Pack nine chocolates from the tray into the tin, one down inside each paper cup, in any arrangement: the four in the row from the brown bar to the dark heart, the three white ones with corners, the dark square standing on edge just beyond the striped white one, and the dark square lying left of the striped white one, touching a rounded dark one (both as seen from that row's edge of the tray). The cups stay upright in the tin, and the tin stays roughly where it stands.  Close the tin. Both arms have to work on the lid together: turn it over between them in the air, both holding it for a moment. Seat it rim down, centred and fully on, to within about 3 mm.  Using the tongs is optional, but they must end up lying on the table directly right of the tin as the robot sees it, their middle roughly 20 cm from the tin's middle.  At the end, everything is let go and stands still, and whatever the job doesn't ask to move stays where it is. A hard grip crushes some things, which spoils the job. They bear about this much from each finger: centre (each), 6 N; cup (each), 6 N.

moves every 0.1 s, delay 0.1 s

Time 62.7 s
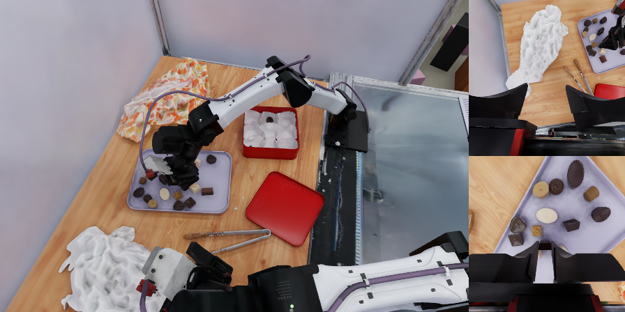C556 R455696355454584470446500584027 L472645273429564528538501593086

R501500500500500499494
R501501500500500499494
R503496501501500499494
R505491503501500498504
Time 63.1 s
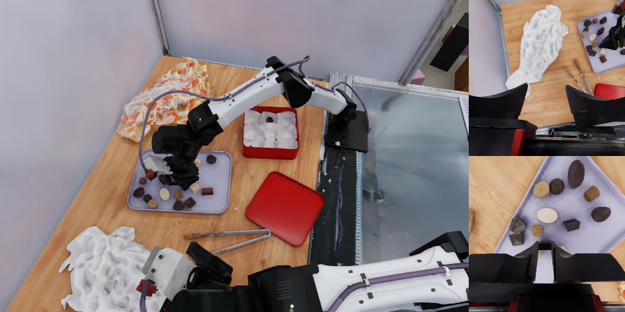C556 R455696355455584470446501584027 L472645273429564528538501593086

R506470503
R505451503
R504436506500502502500
R507432510499504503500
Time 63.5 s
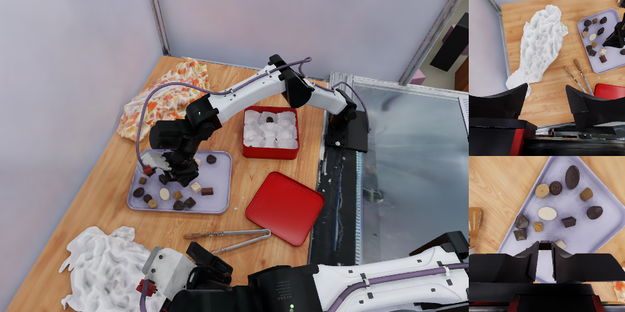C556 R455688355455584470446501584027 L472645273429564528538501593086

R527453529500510502500
R542462544500516502500
R556466559499522504500
R549463562497526509500
